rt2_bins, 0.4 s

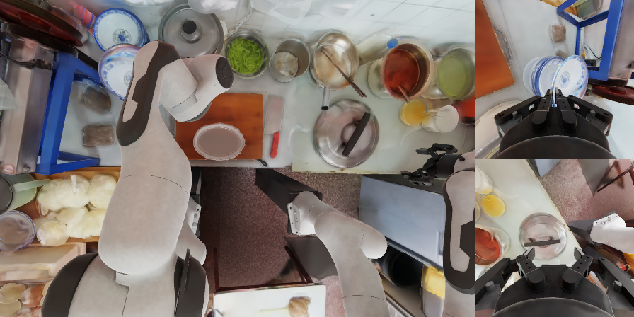R 255 -508 350, -1 0 -100, -82 57 1, 85. L 510 359 226, 12 65 -75, 14 74 66, 4. Camera 318 185 969, -9 -14 -99, 2 -99 14

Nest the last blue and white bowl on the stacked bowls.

0 128 128 128 128 128 128 0 129 129 110 128 128 128 255
